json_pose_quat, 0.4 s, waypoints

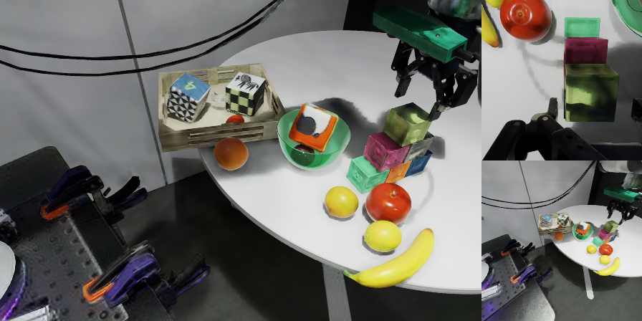R 717 -231 176, 0 0 -100, 30 95 0, 72. Camera 163 -394 519, 46 54 -70, 76 -65 -1
{"arm": {"position": [0.717, -0.231, 0.176], "rotation": [0.000, -0.152, -0.988, -0.002], "gripper": 0.072}}

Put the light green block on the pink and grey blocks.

{"arm": {"position": [0.716, -0.231, 0.225], "rotation": [0.003, -0.152, -0.988, 0.001]}}
